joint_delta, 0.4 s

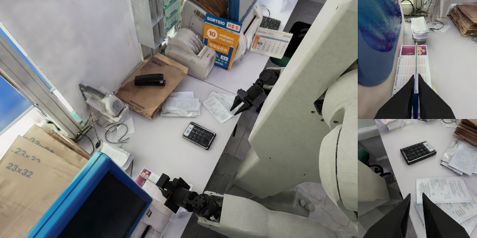R joints 48 -22 -4 125 14 -12 53, 225 -161 55, 34 69 -64, 89 -45 -2, 26. L joints -43 -1 15 -128 -1 33 16, 324 318 91, 79 0 -61, -1 -100 -1, 9. Camera 189 415 843, 27 -44 -86, -86 -51 -1

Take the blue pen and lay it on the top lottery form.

R500499500500501502501501 L498503496500510501483514
